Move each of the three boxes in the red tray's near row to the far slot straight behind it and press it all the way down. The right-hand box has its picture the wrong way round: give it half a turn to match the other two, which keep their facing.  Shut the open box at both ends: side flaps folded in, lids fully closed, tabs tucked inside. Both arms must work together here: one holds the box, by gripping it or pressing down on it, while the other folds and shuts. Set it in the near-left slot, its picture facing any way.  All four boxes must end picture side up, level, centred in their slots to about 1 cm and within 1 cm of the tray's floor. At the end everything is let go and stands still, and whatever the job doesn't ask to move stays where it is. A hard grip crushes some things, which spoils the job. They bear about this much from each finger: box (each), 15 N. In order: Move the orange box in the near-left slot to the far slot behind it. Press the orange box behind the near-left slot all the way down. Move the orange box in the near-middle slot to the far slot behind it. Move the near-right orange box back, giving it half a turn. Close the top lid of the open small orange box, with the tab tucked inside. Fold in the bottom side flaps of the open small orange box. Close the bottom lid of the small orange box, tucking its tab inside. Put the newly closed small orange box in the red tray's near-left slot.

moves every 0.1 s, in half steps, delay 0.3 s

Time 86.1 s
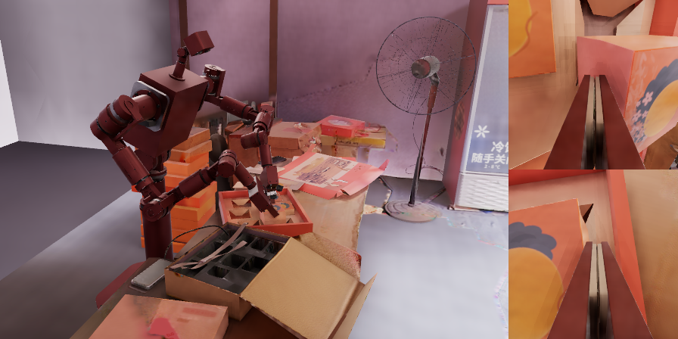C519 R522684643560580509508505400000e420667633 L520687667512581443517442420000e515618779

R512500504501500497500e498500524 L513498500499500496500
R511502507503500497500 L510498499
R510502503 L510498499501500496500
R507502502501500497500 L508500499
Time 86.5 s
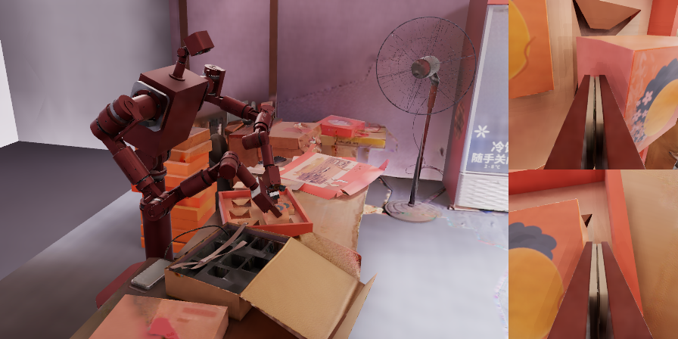C519 R525684643561578509508506400000e421667634 L523687667514581443516441421000e515618779

R507500502 L508498499
R508502504e500500517 L506498498
R508502504501500497500e501500521 L506498498499500498500
R506500504 L506498498
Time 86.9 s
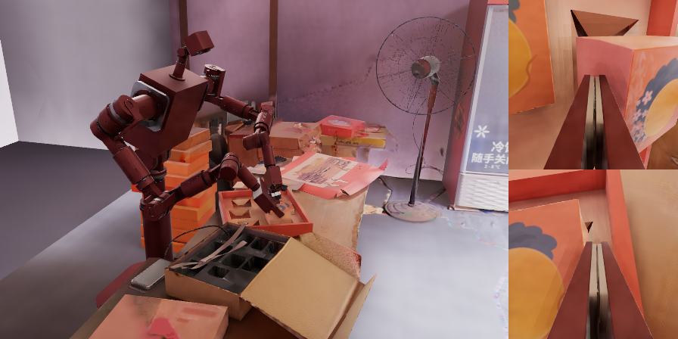C519 R527684643563577510508506400000e421667636 L524687667516581443514441420000e516618779

R503502503 L506498498
R505502502 L504498499499500498500
R505500502 L504498499
R505500502502498499500 L506498500
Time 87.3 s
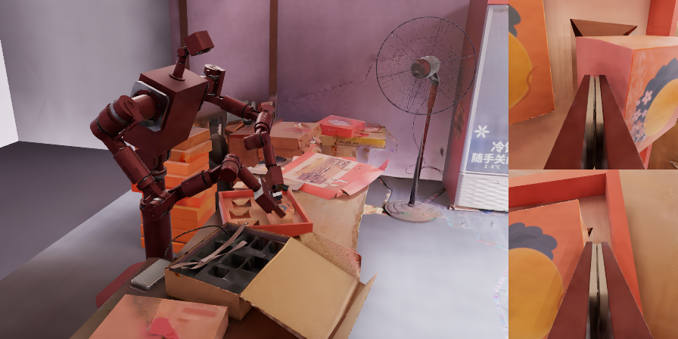C519 R529684643564576510508506400000e421667638 L526687667517581443514441420000e516618779

R505502502e498500513 L506500498499500498500
R503502503501500497500e498500518 L506498498
R503500503 L504498499501502497500
R503502503 L504498499
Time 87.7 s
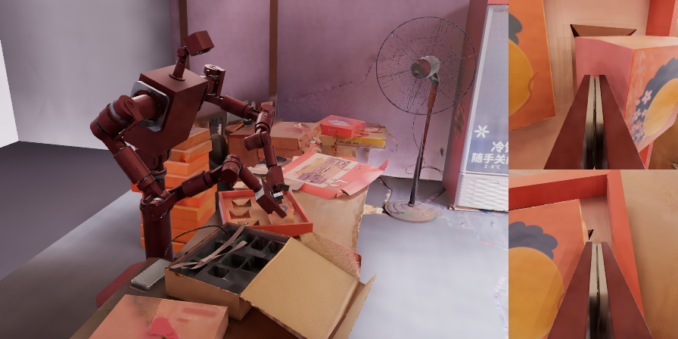C519 R530685643564576510509506401000e421666638 L527687667518580443513441420000e516617779

R505500502 L504498499
R505500502 L504500499
R503502503
hold
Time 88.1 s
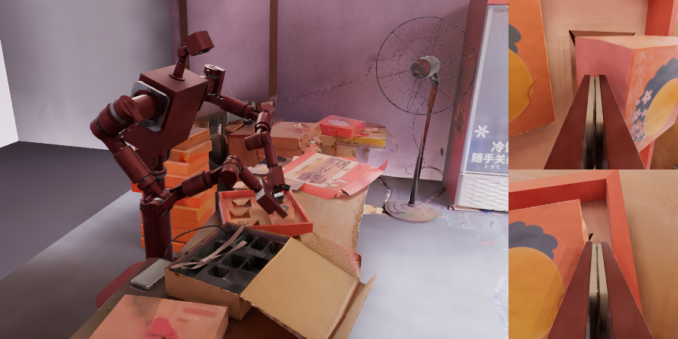C519 R530685643565575510509506401000e421666640 L528687667518581444512441420000e516617779

hold
hold
R497506499501504496500 L501504496499504496500
R495512498500508494500 L502510493500508494500
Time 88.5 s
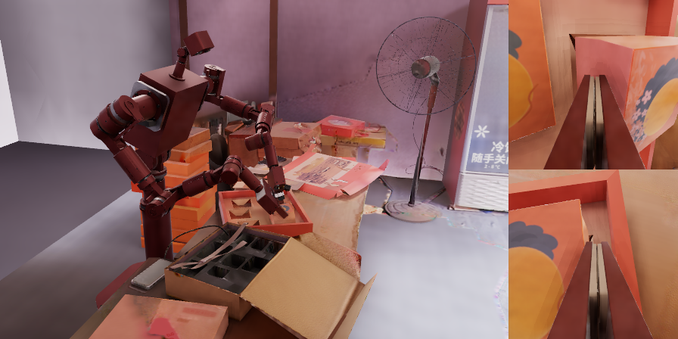C519 R531685643565575510509506401000e421666640 L528687667518581444512441420000e516617779

R496512499501506497500 L501508496501504496500
R498508501 L499506498
R499508503 L499506498
R498508507 L498504501
R499506509 L499502504
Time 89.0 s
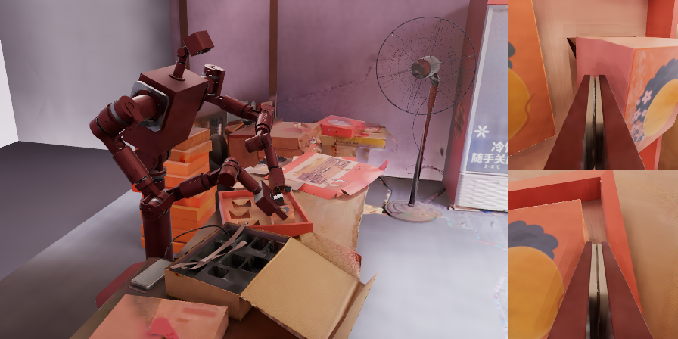C519 R530686643568573508505506400000e418668641 L529689666519580443508441420000e515618779

R496506506 L496502501
R492506503 L492502496
R491504499 L492502496
R491504499 L492500496
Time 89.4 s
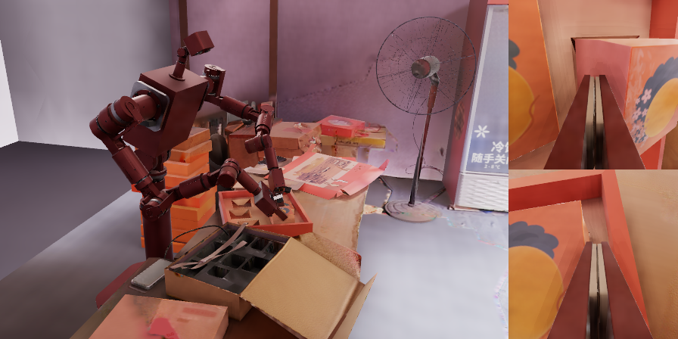C519 R530687643568573508505506400000e418668641 L529690667519580443508441420000e515618779

R496504501 L495502498
R499504503
R501506502501500502500 L499504498499500503500
R501508502502500506500 L501504497498500505500
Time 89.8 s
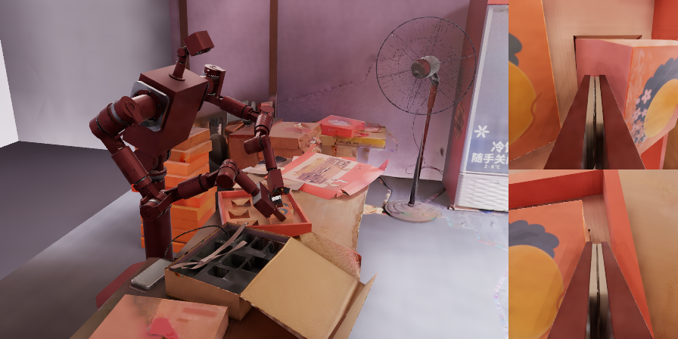C519 R529688643568573508505506400000e416669641 L527690667519580443508441420000e515619779

R503508501502500506500 L501504497498500507500
R503506503502500506500 L501504497
R501506504 L501504497499500504500
R501504504501500504500
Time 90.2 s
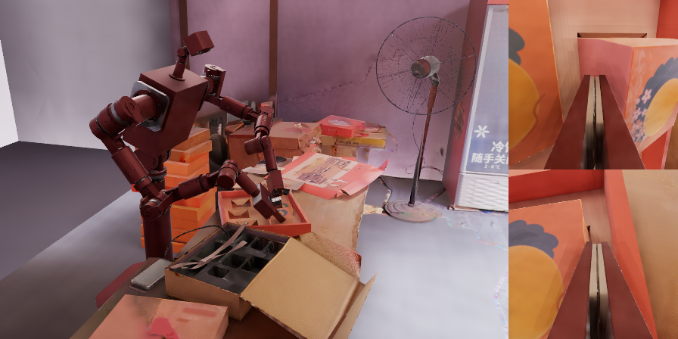C519 R529689643566575508505507400000e417668641 L527692667517580443509441420000e515619779

R501504502 L501500497499500504500
R503504501502500506500 L501502497
R503504503502500506500 L501500497499500504500
R503504503502500506500 L502500499498500505500
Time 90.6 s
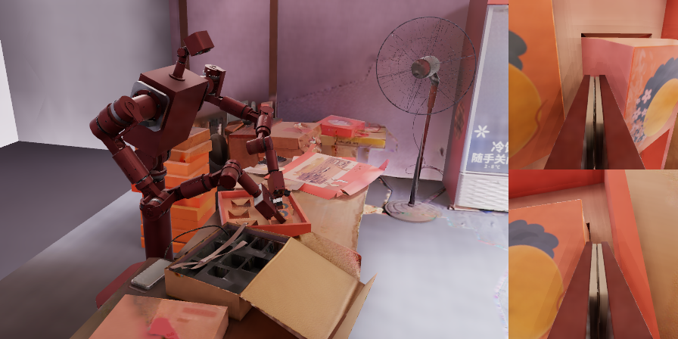C519 R529690643564577508505507400000e419667641 L527693667515581443511441420000e515619779

R503506503 L502502499498500505500
R503504501499500504500 L501502497499500504500
R503504501500500506500 L501502497500500506500
R503504503502500506500
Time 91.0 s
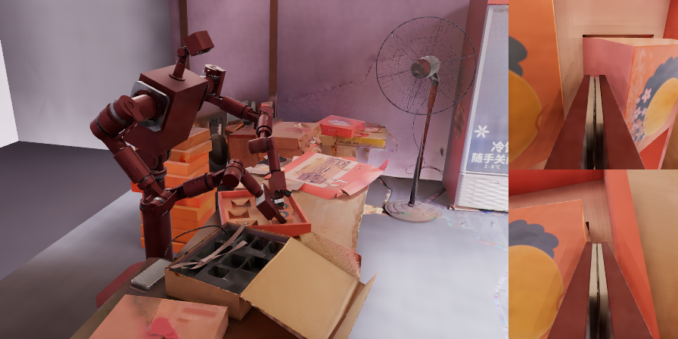C519 R529691643561579509504508400000e421666641 L528693667512581442512441420000e515619779

R501504504502500506500 L501502497499500504500
hold
hold
hold
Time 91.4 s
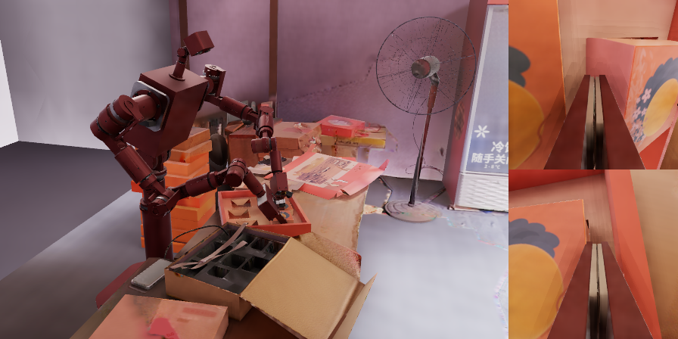C519 R530692643558581509504508400000e423665640 L528694667509581443514442420000e514619778

hold
R501510502 L499506498
R501520502 L499516498
R501514502 L497512499
R499506503 L497504499
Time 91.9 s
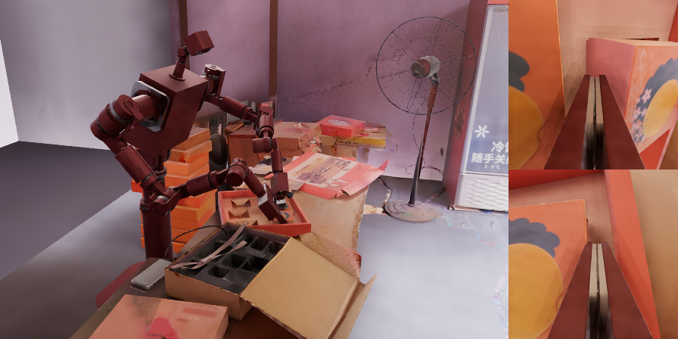C519 R530692643557582509504508400000e424665640 L529694666509581443515442420000e514619778

R500502500 L499500503
R501502496 L500500506
R500486494 L501484515
R501472496 L500470523
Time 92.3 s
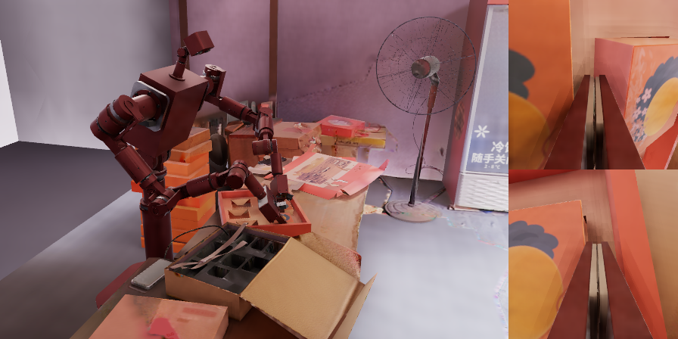C519 R530694643557581509504508400000e424665640 L528696667508581442515442420000e514621778

R501464496 L502462529
R501460496 L500460530
R501476497 L502476516
R502494499 L504492505
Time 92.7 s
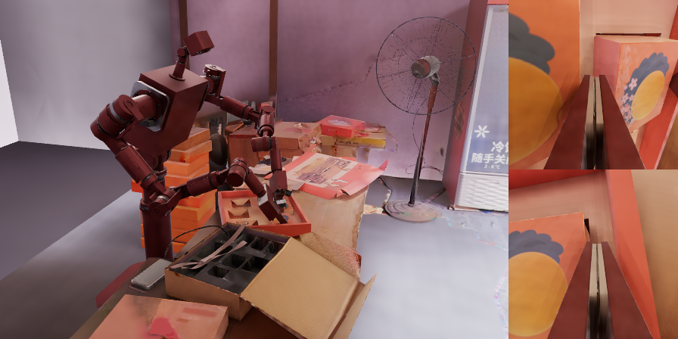C519 R530691643557582510505509401000e425664640 L527692670508581442515441420000e516619782

hold
hold
R493498509502498499500 L498498507
R483494519 L498496513504502501500
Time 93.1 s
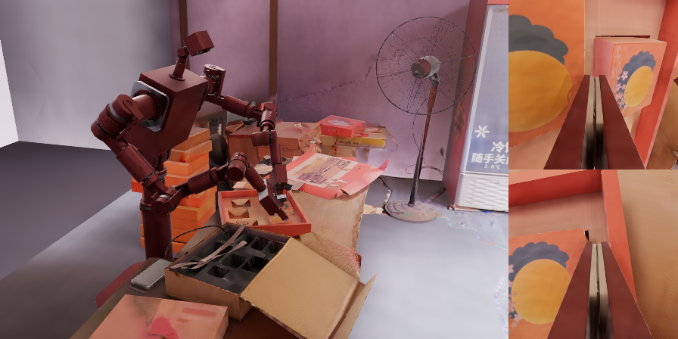C519 R530686642557582510505509401000e427663639 L528688673508581442515441421000e519617786

R480494522 L499494515506502500500
R482494521502498499500 L498492513504502499500
R481494519502496499500 L499494515504504499500
R481494519 L499494515506504500500
R482494521503496501500 L499494515506502500500
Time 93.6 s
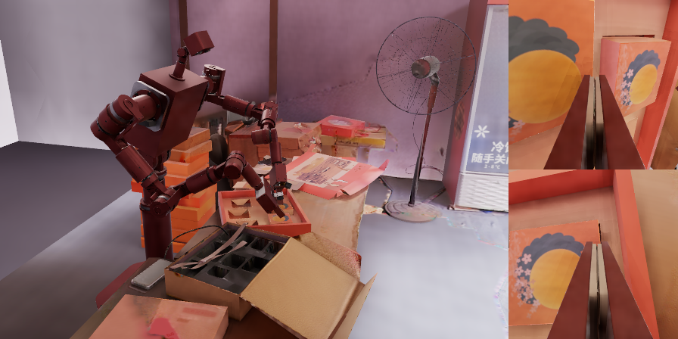C519 R527685645557581511506510401000e425664641 L527687675507582444514443419000e520616787

R483496523 L497494516504502499500
R483496523 L497494516504502499500
R483496525502498499500 L497496514504504501500
R485496524502496499500 L497496514504504501500
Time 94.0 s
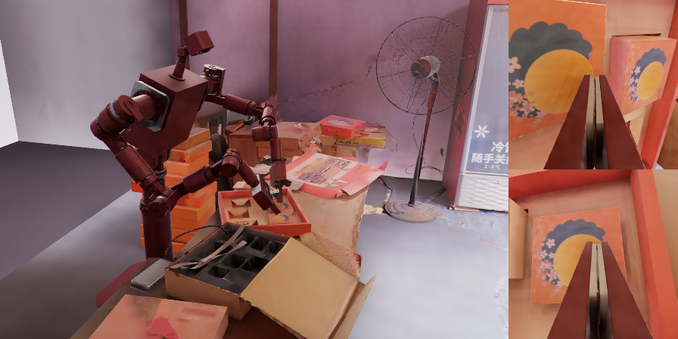C519 R524684649557581514508511401000e423665642 L527686678507584447512447416000e521614788

R485498522 L495496517506502500500
R483498523502496499500 L495496517506502498500
R483498525 L495496515504502499500
R491498516 L499496509
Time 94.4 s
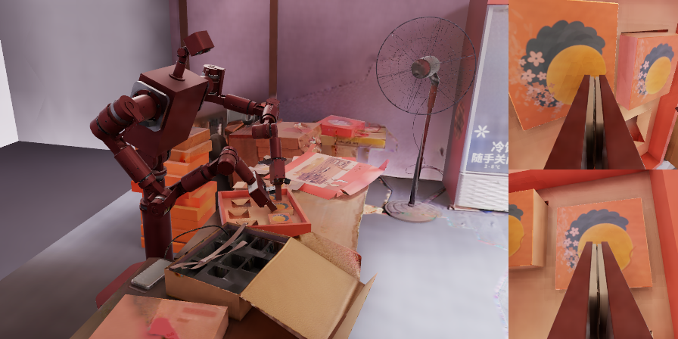C519 R520683654557581516510512401000e421666645 L526685682506586450510449414000e522612789

R491498516502498499500 L499498509503502501500
R486500520e494504494 L496498512504504501500
R485500524503498501500e494504494 L493496515506504498500
R487498522 L495496515506502498500
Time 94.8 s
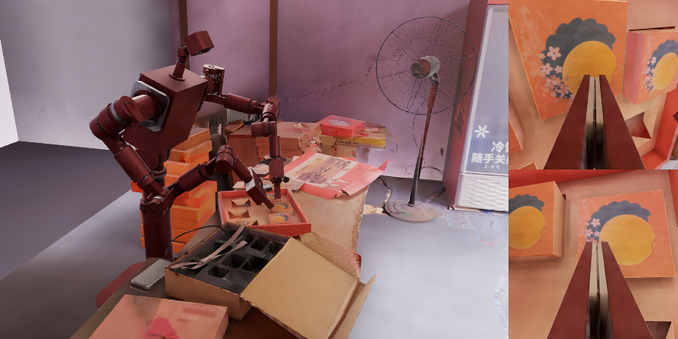C519 R517682658557580517512513402000e419667646 L525685684505588452509452413000e523611790

R485498524502496499500 L495498515504502501500
R484498527 L495498515504502501500e500504506
R483498525502496499500 L495498517504502501500
R491500516 L495500510
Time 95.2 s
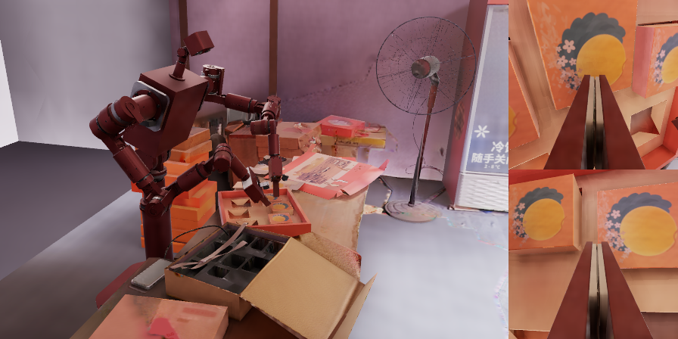C519 R515681663557580519513515402000e417668647 L524684687504589455506455411000e523610791

R493500515e499502490 L497498510504502499500
R488500521501498502500e499502490 L494498513506504498500
R487500522 L492498513
R485500524502498499500 L495498515504502501500
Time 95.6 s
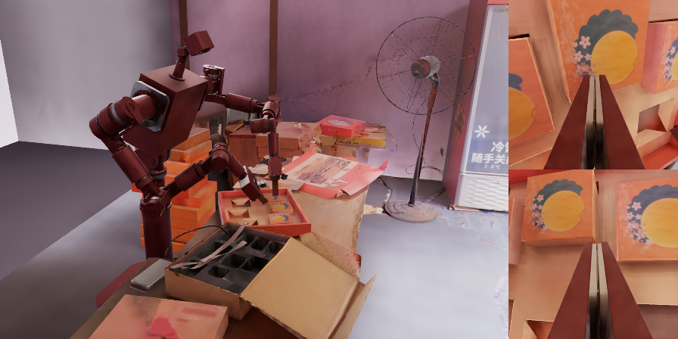C519 R512681667557579522515516402000e415669648 L523684690504591458506457410000e524610792

R486498526 L495498515506504500500
R486500526502496499500 L493498515506504498500
R486498526e497504492 L493498515
R493500515e501502485 L497498510
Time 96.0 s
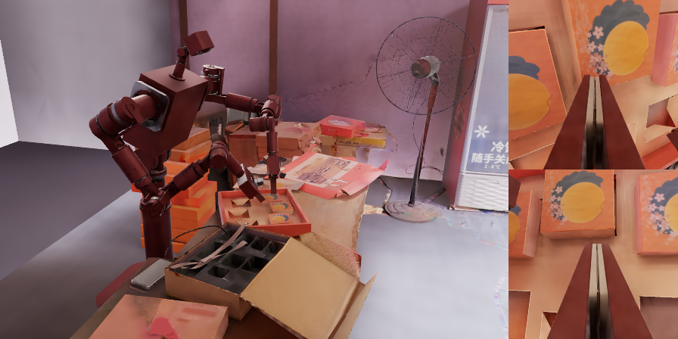C519 R509681672556579523517516403000e414669648 L521683693503592461503461408000e524609793

R492502513500498500500 L497500510504502501500
R488500521503498501500 L494500513506504500500
R485500524503496501500 L492498513
R486500526 L494498513504502499500
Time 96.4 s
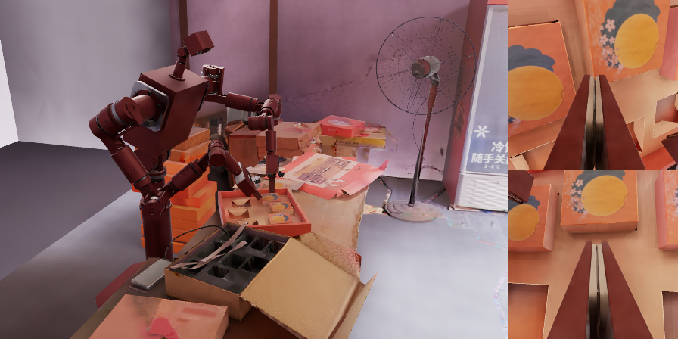C519 R507681677556579525519517403000e413670648 L520683696503593463501463407000e525608793

R488500526502498499500 L495500515506502500500
R488498526e496504489 L493500515506504500500
R486500526502498499500e498504484 L493498515
R492500513 L497498510e499508504
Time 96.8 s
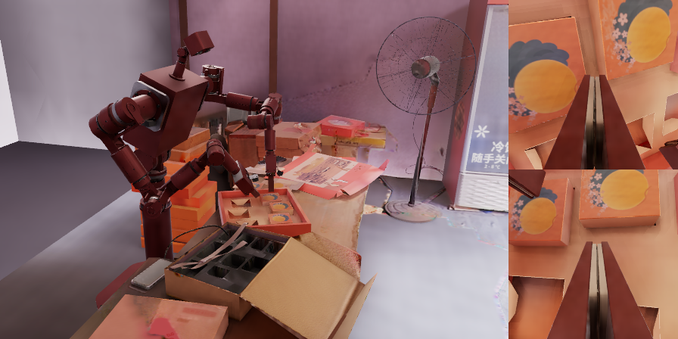C519 R504680682555579527521518404000e411670649 L519683698502594466500466406000e525607794

R492500513500498500500 L496500508504502499500
R488500521502496499500 L491500512506502500500
R488502526 L490500514504504501500
R488502526503498501500e501502496 L493500515504504501500
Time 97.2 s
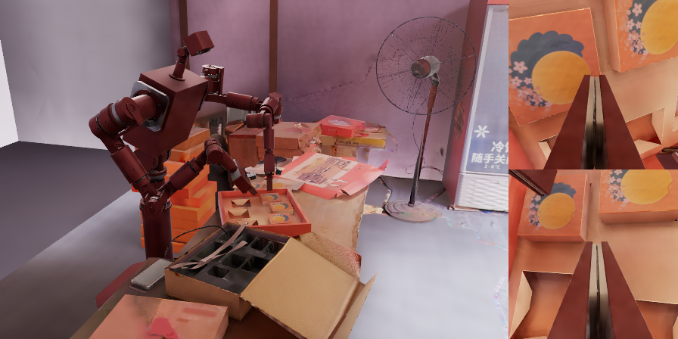C519 R502680686555578528522519404000e411671649 L517683701502595469498469405000e525606794

R486500526e504500492 L493500515506502498500
R487500524500496500500 L492500513506502498500
R488500526 L492500513504502501500
R493500515 L496498508
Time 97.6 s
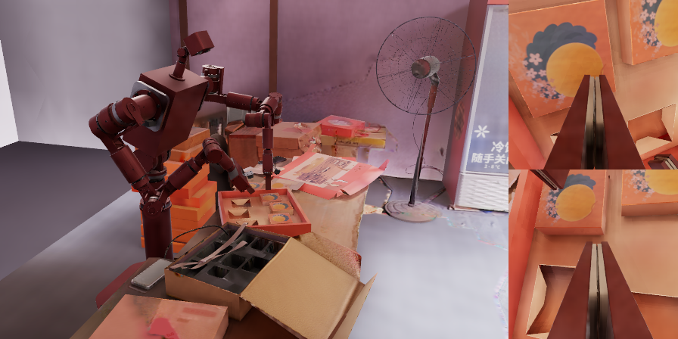C519 R499680691555578531524521405000e409671649 L515683704501596473496473404000e525606794

R493500515502498499500 L496500508502502499500
R488502521e499502492 L494500513504504499500
R486502526502496499500e501502491 L491500516506504500500
R490500525 L492500513506502500500
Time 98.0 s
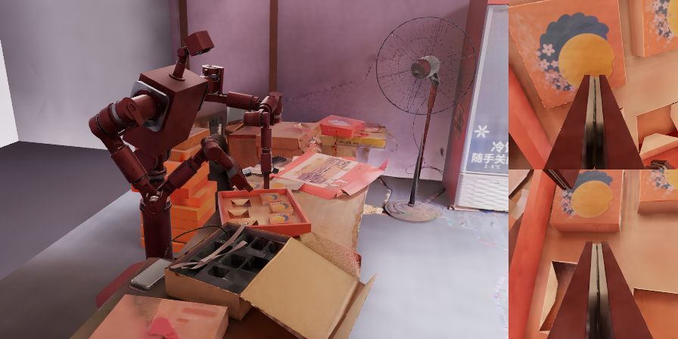C519 R497680695554578532526520406000e409671650 L514683706501597475494475403000e525605794

R488500526502498499500 L492500513504502499500
R488500526502498499500 L490500514504504499500
R488502526503496501500e503500497 L492500513504504501500
R493502515e509500488 L496500508
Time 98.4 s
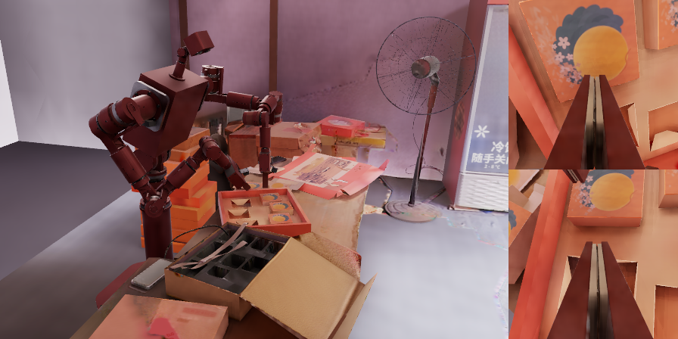C519 R495680700554577534528522406000e408672649 L512683709501598479492479403000e526604794

R495500515 L494500508504502499500
R491502522500498500500 L491502512
R489502527 L492502513504502499500e498510501
R488502526502498499500 L492500513506504500500
